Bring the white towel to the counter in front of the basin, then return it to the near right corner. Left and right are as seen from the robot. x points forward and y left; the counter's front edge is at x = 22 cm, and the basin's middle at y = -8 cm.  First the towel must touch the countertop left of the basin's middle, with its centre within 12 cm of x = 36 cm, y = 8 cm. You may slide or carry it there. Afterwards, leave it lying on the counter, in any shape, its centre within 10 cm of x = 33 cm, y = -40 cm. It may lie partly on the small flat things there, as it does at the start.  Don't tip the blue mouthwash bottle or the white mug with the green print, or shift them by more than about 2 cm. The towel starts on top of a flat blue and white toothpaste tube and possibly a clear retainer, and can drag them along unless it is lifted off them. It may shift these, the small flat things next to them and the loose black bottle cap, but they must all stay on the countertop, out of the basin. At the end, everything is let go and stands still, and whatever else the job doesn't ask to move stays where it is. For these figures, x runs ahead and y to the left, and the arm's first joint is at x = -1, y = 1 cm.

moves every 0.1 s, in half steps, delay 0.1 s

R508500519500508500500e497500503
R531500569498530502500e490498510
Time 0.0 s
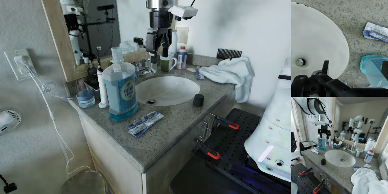C530 R514547394501600500447500415088e610445331

R572498644497564503500e478496523
R630500724497600505500e470494541
R608500685497582503500e472496539
R658504711498600500500e470496551
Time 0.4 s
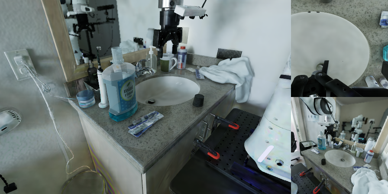C530 R529547418498600498419497441088e609445334

R721508726498624498500e473498563
R679506676500598498500e478498552
R748510680500614498500e486500560
R666506615499580496500e489500543
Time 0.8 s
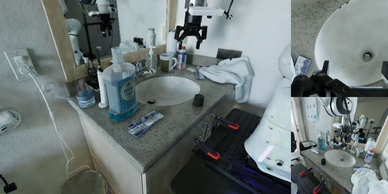C530 R561548445496600498400495492088e607445340

R738508616501600494500e497502552
R797510604500616492500e504504554
R740508577501592494500e505504544
R755510553499590494500e510506545
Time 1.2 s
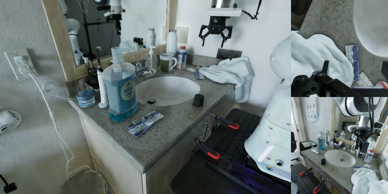C530 R600550460496600499410497544088e607445346

R725508529498582492500e511506541
R682506518500568492500e510504535
R613502512500542492500e504504526
R550500512501522494500
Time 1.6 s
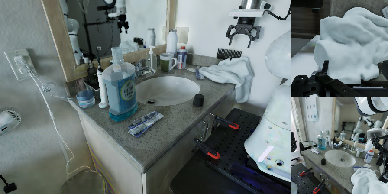C530 R630551461498600499431499572088e609445350

R513498514501510496500
R501496514501504496500
R505496513
R506496511
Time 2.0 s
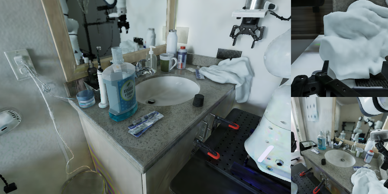C530 R630552462498600499433499574088e609446351

R508496509
R507498505
R505500503
hold
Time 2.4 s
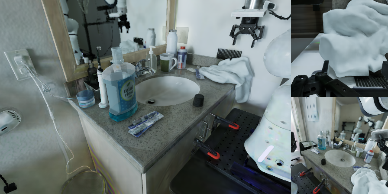C530 R631551463500600500434500575088e609446352

hold
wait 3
R502528498
R502556498
R501586494
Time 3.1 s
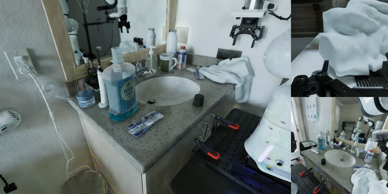C530 R632553464500600500434500575088e608446353

R500600492498498500500
R498596490
R498572492
R496558493501496506500
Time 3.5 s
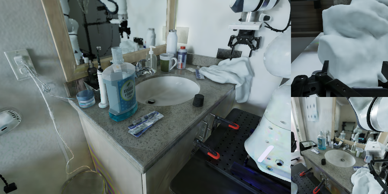C530 R633567463502600498434503575088e608447359

R496544493501496506500
R496538493501496506500
R496534493501498506500
R494530493501498506500
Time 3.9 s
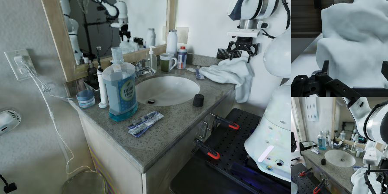C530 R633573463502600498433503574088e607448363

R494524493501498506500
R494522493503498505500
R496520493503498505500
R496520493501498506500
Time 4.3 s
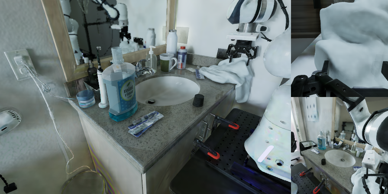C530 R633576463502600499433502575088e607449365

R496520493501498506500
R496514493501498506460
R496510493501498506460
R494506493501498504460
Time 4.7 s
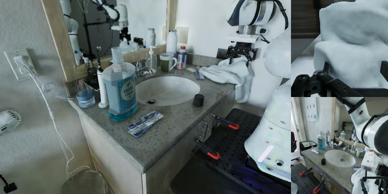C530 R633578463502600498433502575075e607449366

R494504493503498503460
R494502493503498503460
R494504493501498504460
R494504491501498504460
